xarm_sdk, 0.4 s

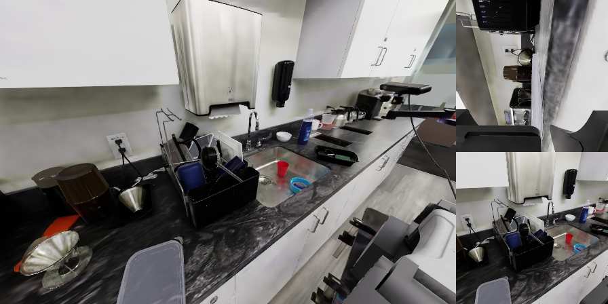R 194 524 166, 98 18 -1, 0 -3 -100, 61. Camera 84 463 620, 75 -47 -47, -53 -84 -1
arm.set_servo_cartesian([193.9, 524.1, 165.7, -90.5, -1.6, -79.7])
arm.set_gripper_position(703)

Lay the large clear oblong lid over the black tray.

arm.set_servo_cartesian([199.7, 526.8, 162.9, -90.5, -1.5, -78.9])
arm.set_gripper_position(712)
